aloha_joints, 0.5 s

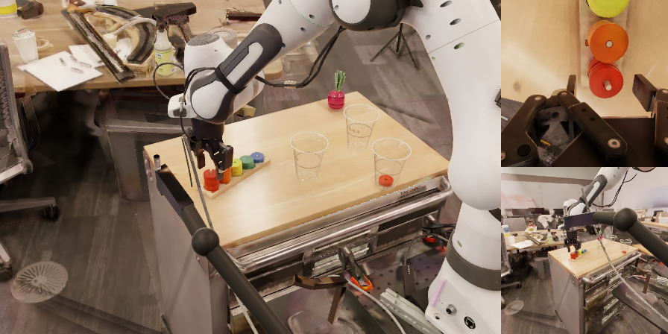R joints 16 41 10 -102 -11 142 -77, 585 281 58, 0 1 -100, -93 -36 0, 64. Camera -492 669 913, 73 -34 -59, -42 -91 0
[0.274, 0.724, 0.178, -1.776, -0.194, 2.473, -1.343, 0.74]

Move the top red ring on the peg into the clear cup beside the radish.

[0.275, 0.728, 0.175, -1.768, -0.195, 2.464, -1.341, 0.70]
